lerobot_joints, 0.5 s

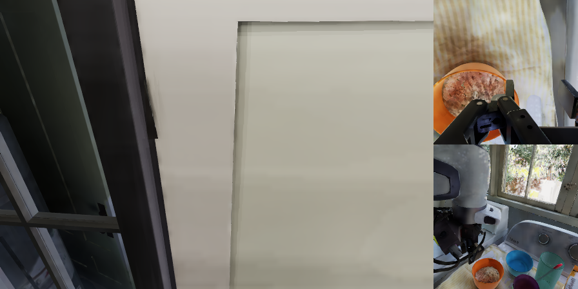R joints -17 -10 -2 -151 12 139 -28, 399 -109 108, 2 15 -99, 2 99 15, 50. Camera -187 -1413 1011, -18 86 -48, 98 21 0
{"j1.pos": -17.1, "j2.pos": -10.1, "j3.pos": -1.7, "j4.pos": -150.6, "j5.pos": 11.9, "j6.pos": 139.2, "j7.pos": -27.7, "grip.pos": 57}

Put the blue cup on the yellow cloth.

{"j1.pos": -8.6, "j2.pos": -13.8, "j3.pos": 3.9, "j4.pos": -153.7, "j5.pos": 5.7, "j6.pos": 139.5, "j7.pos": -46.3, "grip.pos": 56}
